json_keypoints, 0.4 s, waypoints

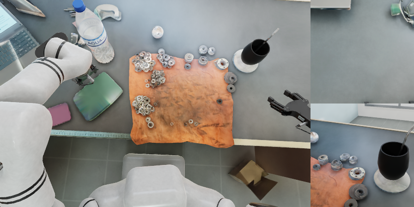R 332 -419 124, 75 32 -57, 37 -93 -2, 62. L 435 279 26, 22 21 -95, 70 -71 0, 62. Camera 168 17 697, 23 -2 -97, 1 -100 2
{"right": {"points": [241.2, -457.5, 193.1, 316.3, -381.3, 125.0, 347.0, -457.3, 123.2]}, "left": {"points": [408.7, 253.3, 140.3, 464.3, 249.9, 26.3, 406.6, 308.1, 25.9]}}

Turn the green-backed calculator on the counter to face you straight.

{"left": {"points": [384.2, 227.6, 136.3, 437.4, 215.6, 21.8, 389.5, 282.2, 21.9]}}
